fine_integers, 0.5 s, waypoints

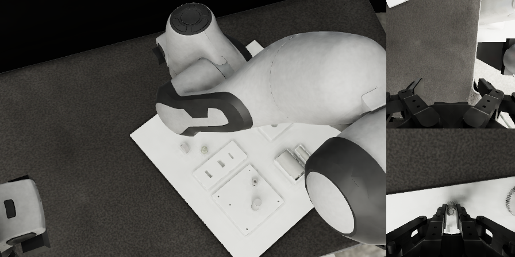R 593 -93 37, 0 -1 -100, 25 -97 1, 14. L 322 256 310, -3 -2 -100, -100 -3 3, 85. Camera 163 41 1033, 34 -11 -93, -30 -95 0
59258,-9314,3666,31071,3950,13,1440,32179,25570,30989,22327,-21570,-100,8491

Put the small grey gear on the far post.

59166,-9315,3660,31084,3981,1,4123,32179,25571,30991,22329,-21570,-99,8488
